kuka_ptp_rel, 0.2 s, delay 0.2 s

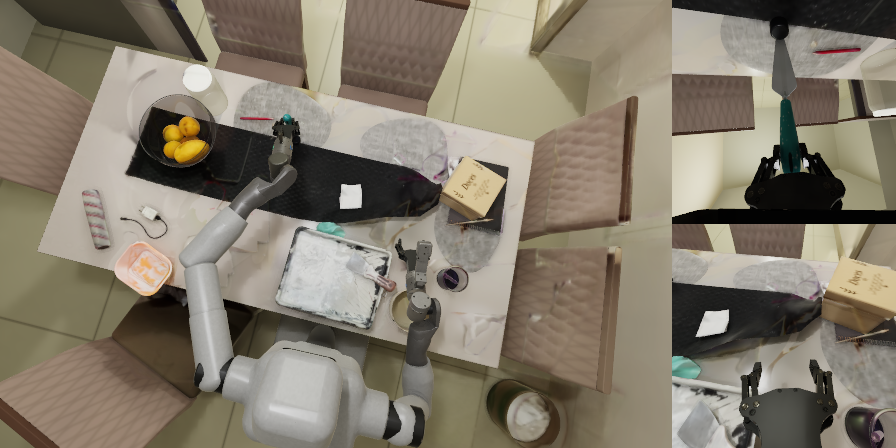R joints -7 21 -2 -124 28 61 -11, 468 -222 158, 80 12 -59, 16 -99 2, 72. L joints -79 29 81 -55 78 -24 -45, 755 281 251, 80 20 -56, -24 97 1, 29. Camera 277 -4 1354, 16 4 -99, 24 -97 0

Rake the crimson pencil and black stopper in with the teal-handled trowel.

L: GRIP(0.0)
